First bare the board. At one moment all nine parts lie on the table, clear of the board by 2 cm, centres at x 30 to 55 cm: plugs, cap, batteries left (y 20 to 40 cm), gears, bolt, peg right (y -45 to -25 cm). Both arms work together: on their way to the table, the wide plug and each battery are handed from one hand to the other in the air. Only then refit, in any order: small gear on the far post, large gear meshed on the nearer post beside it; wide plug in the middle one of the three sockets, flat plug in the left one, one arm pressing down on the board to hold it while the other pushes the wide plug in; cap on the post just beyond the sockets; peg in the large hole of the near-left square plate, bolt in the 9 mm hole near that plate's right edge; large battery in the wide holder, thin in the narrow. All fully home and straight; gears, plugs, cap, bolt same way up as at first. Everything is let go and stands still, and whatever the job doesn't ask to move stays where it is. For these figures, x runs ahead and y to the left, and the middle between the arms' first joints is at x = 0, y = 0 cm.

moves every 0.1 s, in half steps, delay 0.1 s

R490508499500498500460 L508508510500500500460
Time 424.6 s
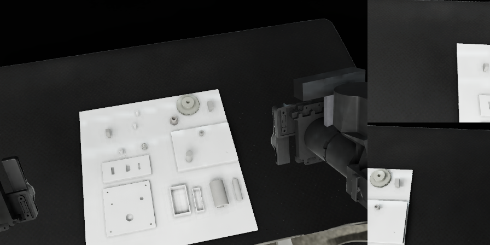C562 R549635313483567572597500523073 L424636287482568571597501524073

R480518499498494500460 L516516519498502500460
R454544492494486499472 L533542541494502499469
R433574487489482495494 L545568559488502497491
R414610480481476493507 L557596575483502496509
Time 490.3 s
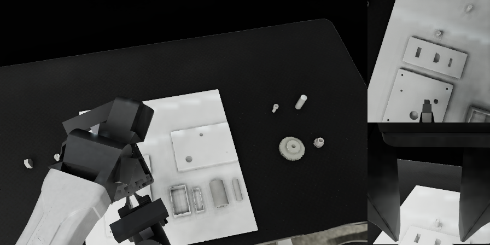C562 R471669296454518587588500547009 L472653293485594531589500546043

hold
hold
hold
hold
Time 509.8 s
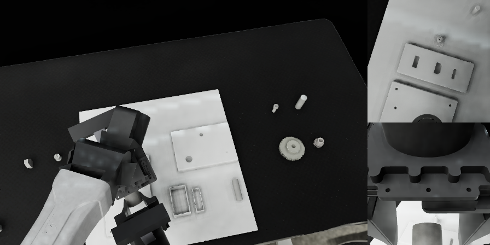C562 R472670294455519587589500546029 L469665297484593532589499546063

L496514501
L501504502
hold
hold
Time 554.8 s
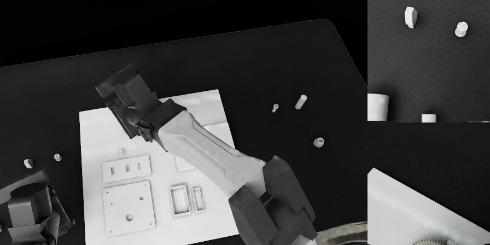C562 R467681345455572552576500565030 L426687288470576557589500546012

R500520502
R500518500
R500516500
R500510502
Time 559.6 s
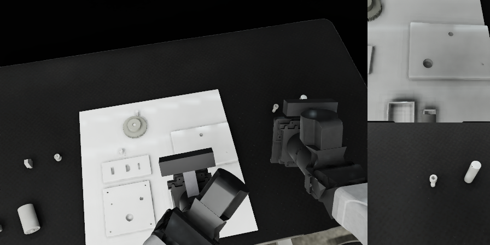C562 R561672323502568573600500498048 L506669293497576565598490516012

R608490466504520499500 L506556516489494510490
R579494475504512499500 L495558513489494510490
R560498482504508501500 L491552512491494510490
R537510499506502501500 L495536513494496507490
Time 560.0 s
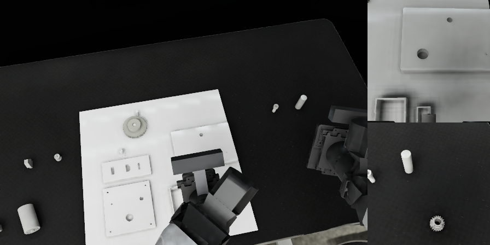C562 R580673318513569571599499483048 L508677293494579561599495516012

R521524514 L495528513497496505490
R505534514 L497522514497496503490
R499538504 L497520514497496503490
R499520498 L497518514497496503490
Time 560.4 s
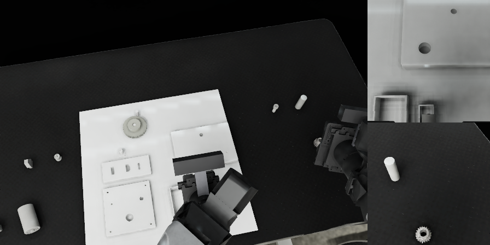C562 R585676322514567573598500482048 L508680293493580559599497516012

R499506496 L497516514
R500502494 L498512516
R500500494 L498510516
R498502493 L498510516
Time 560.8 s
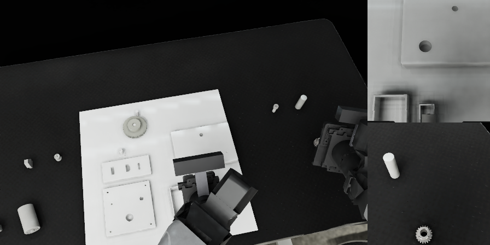C562 R585678322513567573598500482048 L507680293492581559599498516012

R498500493 L496510515
R499498498 L495508511
R500494500 L494504509
R500492500 L499500506
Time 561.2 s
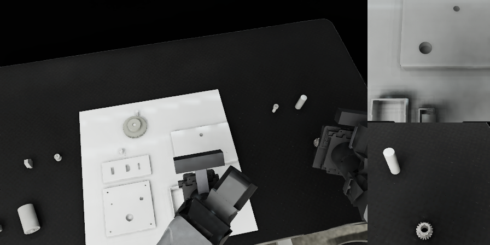C562 R585679321512568572599500483048 L507682294491581558599498517012

R500492500
R500492502
R500492502
R500494502
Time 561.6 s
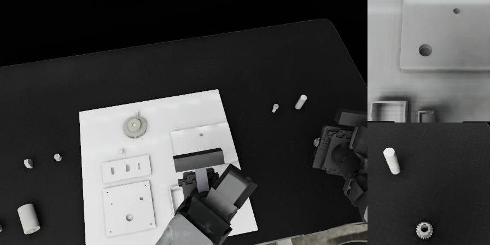C562 R585679321512568573599500483048 L507682295491581558598498517012

R500496502
R500498500
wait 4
R502500515500500500482 L499504498
R503502530500500500482 L499506498
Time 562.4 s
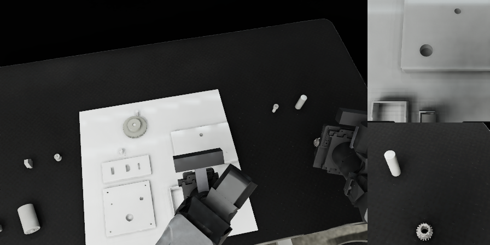C562 R585678321512567573599500483042 L507682295491581558598498518012

R505502553500500500495 L499510498500500502490
R508502572500500498505 L499514498
R508502574 L497516495497500503490
R506506564 L499514496
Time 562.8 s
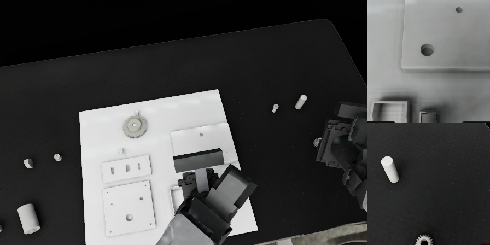C562 R586679327512568573599500483031 L507683295490581558598499518012

R500518539 L501510496
R498526524 L501506496
R496526515 L501504496
R496528509 L501504496
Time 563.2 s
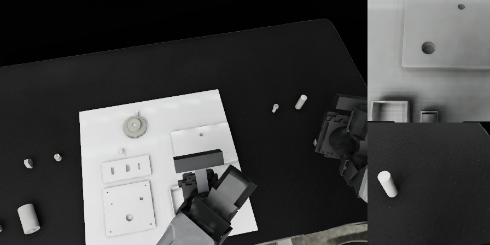C562 R586681332513565575599500483031 L507684295489581557598500518012

R496532501494500500500 L501504496
R494534499492500500500 L501504496
R493532496492500500500 L500504498
R493530496492500500500 L501504496
